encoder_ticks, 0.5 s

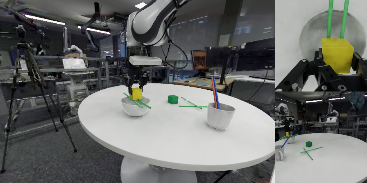R joints 22 32 3 -97 -3 131 36, 619 286 123, 2 -1 -100, 14 99 -1, 50. Camera 169 570 271, 81 -53 -26, -55 -84 1
2300,2408,2086,942,2014,3535,2453,50

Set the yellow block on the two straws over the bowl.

2296,2425,2092,970,2026,3512,2448,10
